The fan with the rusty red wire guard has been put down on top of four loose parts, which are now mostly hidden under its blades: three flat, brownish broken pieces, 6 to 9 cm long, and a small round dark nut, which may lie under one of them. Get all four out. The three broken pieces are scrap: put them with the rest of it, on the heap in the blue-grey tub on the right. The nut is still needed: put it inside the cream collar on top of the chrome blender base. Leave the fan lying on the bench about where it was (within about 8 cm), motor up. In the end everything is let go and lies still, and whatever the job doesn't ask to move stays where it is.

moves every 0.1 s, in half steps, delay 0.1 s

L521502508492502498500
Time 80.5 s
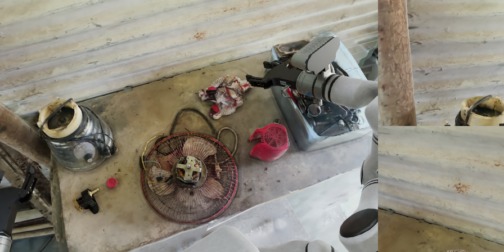C565 R544652368447558562576500566062e606649295 L402650298485526595599500515062e441667197

L543504519482504498500
L562500527477508503495
L564498527475508503495
L554496523479506504500
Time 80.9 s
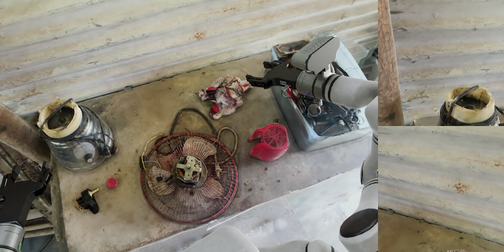C565 R544652368447558562576500566062e606649295 L413652302489541590599498513058e433663202

L553496523478508506500
L560500526475508503500
L558494526477508503500
L558492524479508504493
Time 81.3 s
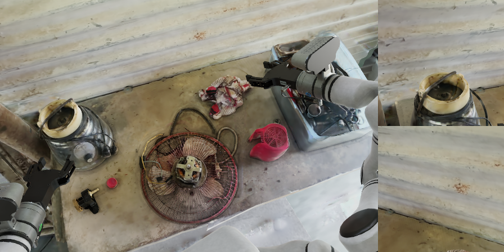C565 R544652368447558562576500566062e606649295 L425653307493556582600499509058e422652216

L563498523475506501493
L557496522479506502495
L557496520479508502500
L564502515475508501500e492418570
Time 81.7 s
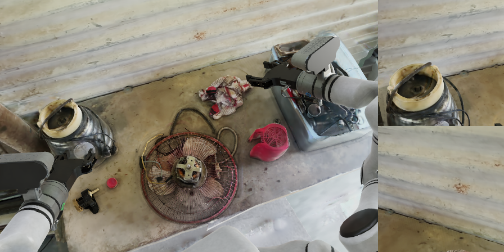C565 R544652368447558562576500566062e606649295 L437654310497570571600499506051e418639233

L562500515478508500500e493420554
L555496511479504502493
L564502509477502502493
L572502508477504502500e530434563
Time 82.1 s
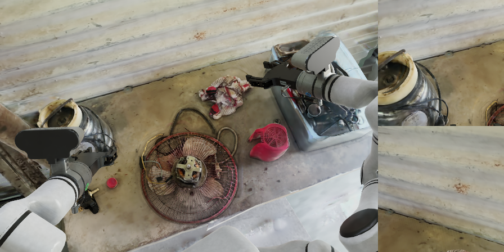C565 R544652368447558562576500566062e606649295 L450656312499582558600500503045e420626246

L573506504478502500495e532432553
L569502502477502502500
L571504500477502502500
L574508497476502499500
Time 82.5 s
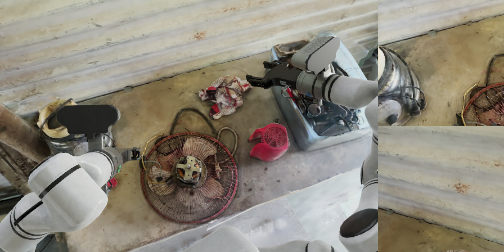C565 R544652368447558562576500566062e606649295 L464658312499590543600500503041e429614257

L575512493476502499500e552448537
L575512491476502499500e553444531
L573504494478502500492
L573508492476500499492
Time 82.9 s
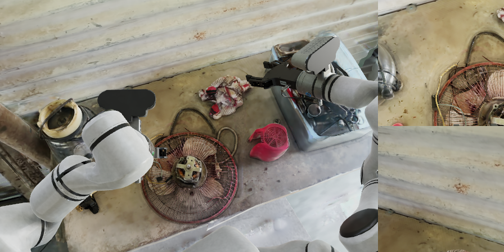C565 R544652368447558562576500566062e606649295 L479660311500597526600500503038e441606265

L569512490478502500495
L546508493485502501500
L538508493488500500500e537472508
L536506495488500500500e536472505
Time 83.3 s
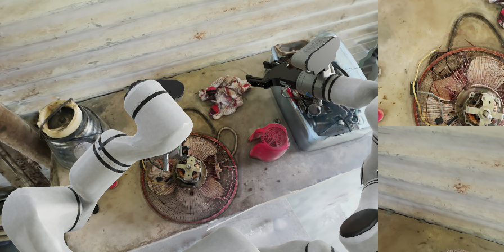C565 R544652368447558562576500566062e606649295 L489663309500599512600500502033e452603269

L533500500490500500500
L527504497492500500500
L524504495494500501500
L517504495494500501500
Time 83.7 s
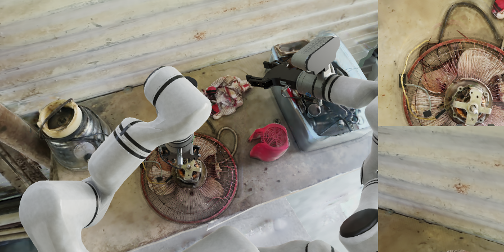C565 R544652368447558562576500566062e606649295 L495663309500600507600500502033e459599270

L515504497494502499500
L515502497494500499500
L517502497494500501500e523484498
L515502497e521484498
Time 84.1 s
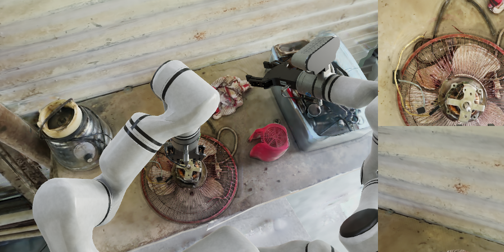C565 R544652368447558562576500566062e606649295 L498664308500600502600500502033e463598271

L510498500
hold
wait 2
L501526506
L500552512
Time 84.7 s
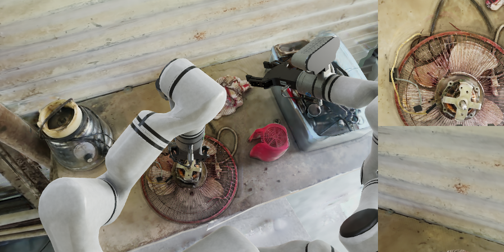C565 R544652368447558562576500566062e606649295 L499666309500600502600500502033e464599271

L498564512498498500495
L498564510498500500495
L499554506
L500546502
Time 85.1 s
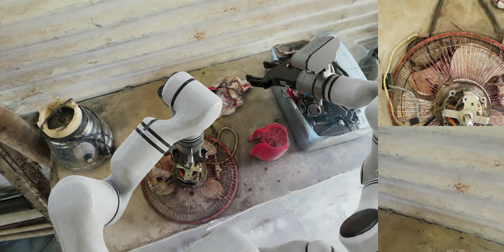C565 R544652368447558562576500566062e606649295 L499678311500600501600500502029e464605271

L500536500
L500532500
L500524500
L498520500
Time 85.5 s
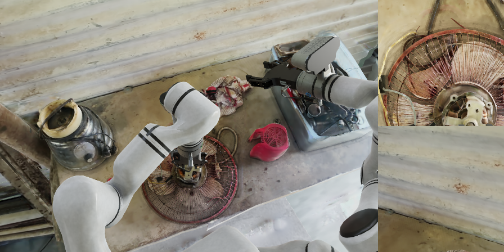C565 R544652368447558562576500566062e606649295 L499684311500600501600500502029e463608272

L498512500500498500471
L498504500500498500471
L498500500500500500485
L500500500500500500494
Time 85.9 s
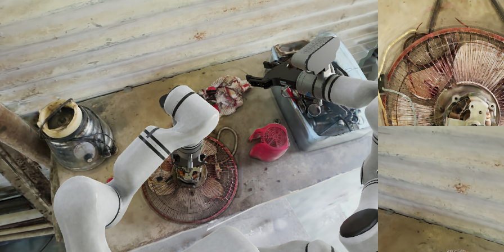C565 R544652368447558562576500566062e606649295 L499685311500600501600500503007e463609272

L500500500500500500494
L500500500500500500494
L500490500
L500480500
L502460500
L503444505
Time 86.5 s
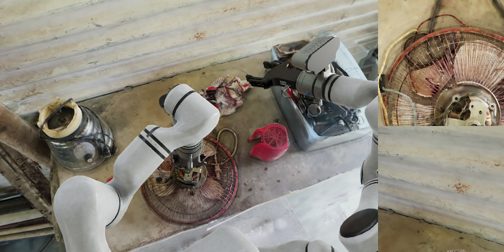C565 R544652368447558562576500566062e606649295 L498682310500600500600500503007e464607272

L501438506
L501436506
L499458506
L501482504
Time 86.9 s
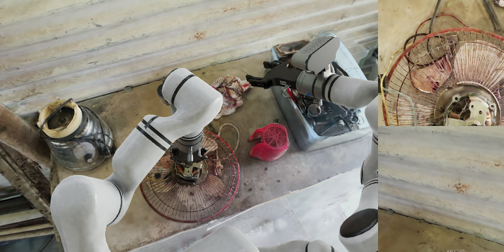C565 R544652368447558562576500566062e606649295 L498672311500600501600500503007e465602271

L502494502
L502494502
L502494502
L502494502
L502494502
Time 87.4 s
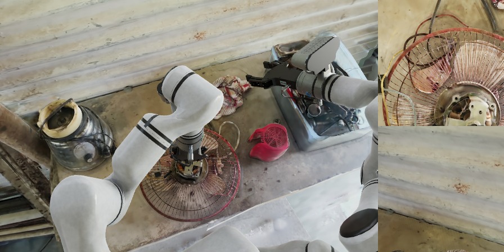C565 R544652368447558562576500566062e606649295 L499672311500600501600500503007e466601271

hold
hold
hold
hold
R502512482493504496500 L479484483500504500494
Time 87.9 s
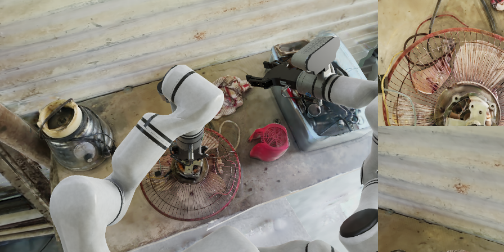C565 R544652368447558562576500566062e606648295 L499672311500600501600500503007e464601271

R501522464485508493500 L460470467500508500494
R501514474493504494500 L464478474
R501512476493506494500 L462484478502502500494
R504524462485510493500 L455482469502506498494
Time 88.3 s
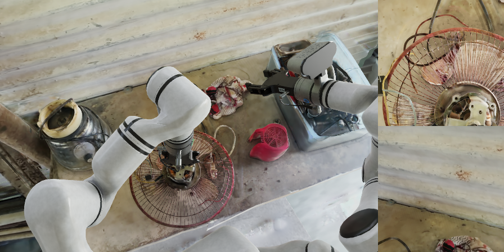C565 R544656362452565559580504560062e607647297 L493667306500600502600500498007e456600270

R501526455486508491500 L439480459498508500494
R500514471491504494500 L454488474
R495514473491504492500 L460496478500502500494e451486478
R495522464485510493500 L453498468500506498494e437486471
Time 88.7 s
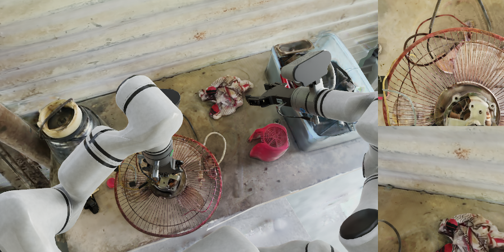C565 R544660354459573555583506555062e606643300 L483664299500600501600500493007e445600266

R494524458486508491500e506464522 L435498460500506500494
R495516473491504494500e516462511 L450500476
R495514474491504492500 L455500472500504500494
R493522466486510491500 L452500466500508498494
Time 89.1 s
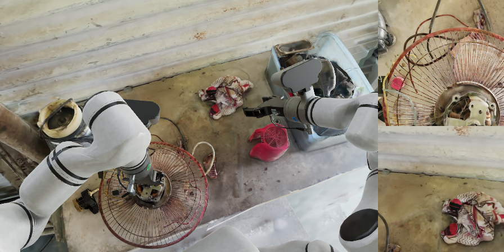C565 R543665347466580549587508548062e606637303 L473664292500600502599500489007e434598260

R488522461486508491500e490454531 L437502459500506500494e439488449
R491512474491504494500e507454516 L453502472e455482458
R490512478491504492495 L454500476500502500494
R486520471485508493495 L447502471502506498494
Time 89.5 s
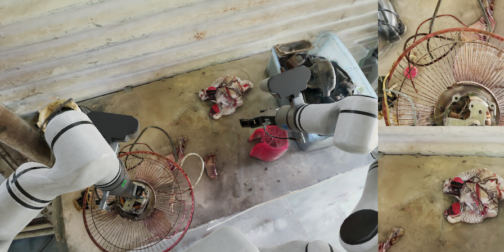C565 R541669340473586543591507542061e604630308 L463664286500600502599500484007e424597252

R479520463483508493500e474460529 L437502459500504500494
R485514474489506496500e493456517 L453502470
R486510481491504494500 L457502473498502500494e471488453
R483520472485510493500 L451502468500508498494e465486440
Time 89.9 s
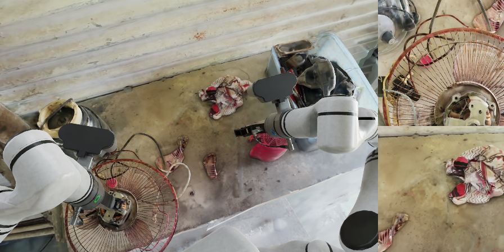C565 R538674334479591535593507535058e599624313 L453664279501600502598500479007e417597242

R472522466485508493500 L435502458500504500494
R478516475489504494500e476466516 L453502470
R476516477489504496500e479462514 L457502471500500500494
R476516479487510493500 L451500468500506498494
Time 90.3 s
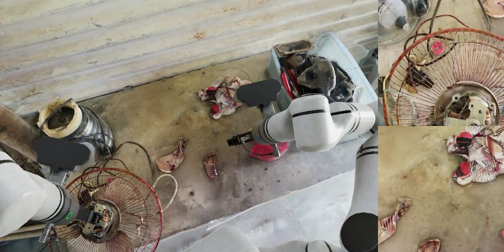C565 R534678328485595527596506529058e591621318 L442664273501600502597500475007e411596231

R467520469483510493500 L437502459498504500494
R474514476489506496500 L453502468
R471518474487506495500e461486511 L457502469500500500494e490488447
R465524471483510493500e453484511 L455502471502506498494e491488441
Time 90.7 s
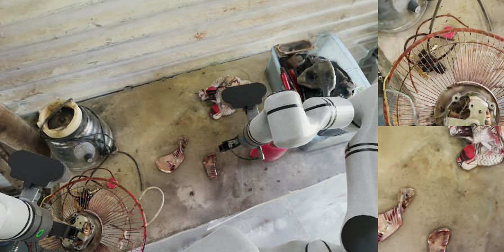C565 R529682323492598517598504521058e582619320 L432664266501600502595500470007e408596221

R460518474485508495500 L451502470
R473512480489504496500 L467502479498498500494
R479512483491504496495 L482502488
R481512484491506496495 L487500493
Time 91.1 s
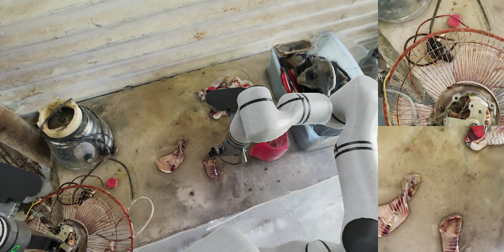C565 R523685319496600509599503516056e574618321 L425664261501600501595500468007e407595213

R481512484491506496500 L489502494500500500494
R484510487493504496500e481490502 L491502496
R488508489495502497500e487488502 L493502496
R487504493496502499500 L493500496e502490488
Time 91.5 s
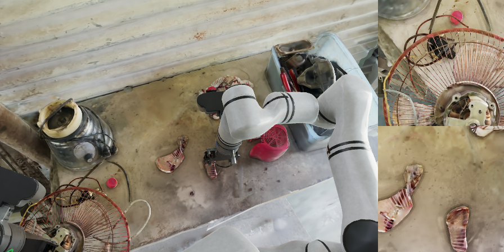C565 R520688316499600504599501513053e570618321 L423664260500600501595500468007e407594211

R487506491494504499500 L492500498e502490488
R488506489494504499500 L493500496
R489506492496502497500 L495502497500500498494
R495504495
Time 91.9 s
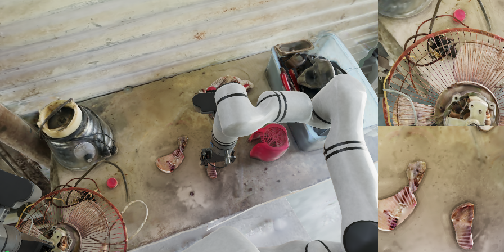C565 R517689314500600501599500511053e568618321 L421664259500600501594500467007e407593210

hold
hold
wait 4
R498526508500496500500
R497554516498490502500
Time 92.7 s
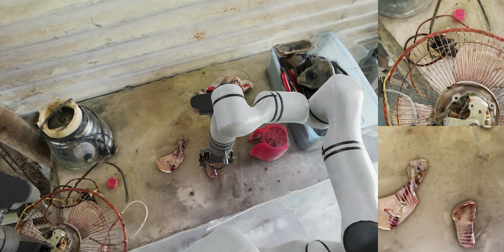C565 R517691315500600501599500513053e567620321 L421664259501600502595500468007e407593209

R497568516498490502500
R497570516500492500500
R496556507498494500500
R497544504
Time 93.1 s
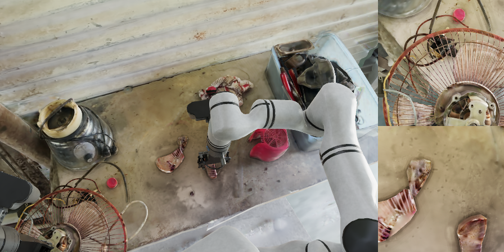C565 R517704318500600500598500520053e568626320 L421664259501600502595500468007e407593209

R498536502
R498532500
R498522500
R500516500
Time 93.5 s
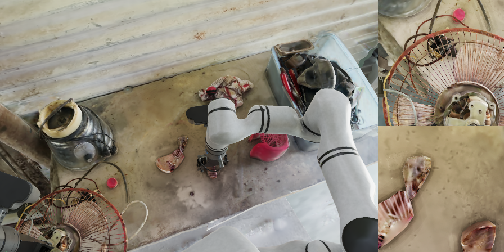C565 R516710318500600499598500519053e568630319 L421664259501600502595500468007e407593209

R500510500500498500460
R500504500500498500460
R500500500502500502460
R500500502502500502469
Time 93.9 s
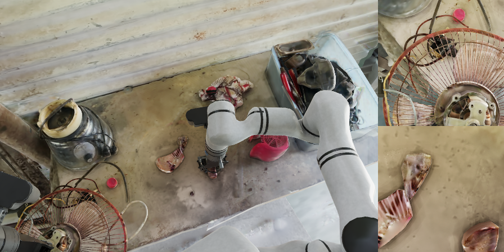C565 R516711318500600500598500520033e568630319 L421664259501600502595500468007e407593209

R500500502500500500469
R500500502500500500469
R500482502
R502462502
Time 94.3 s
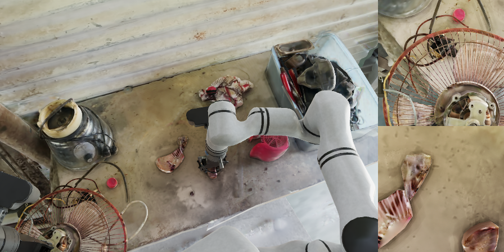C565 R517710318500600499598500520033e569629319 L421664259501600502595500468007e407593209

R510432502500506500490
R518414504500512500490
R533404509502522500490e523458509
R547400511502532500490e531452506
